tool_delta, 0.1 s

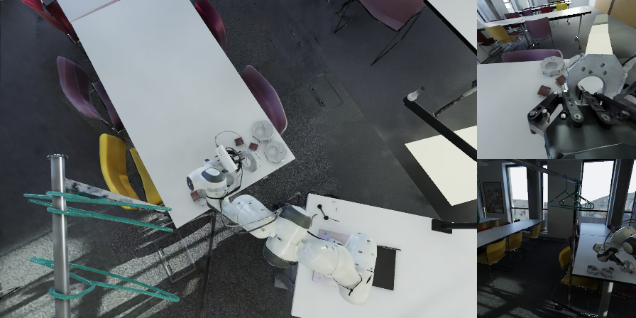R 16 1337 375, 68 51 53, 56 11 -82, 23. Camera 1442, 0 97 26, 100 0 0

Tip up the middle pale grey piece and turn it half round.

R495522505491457501477
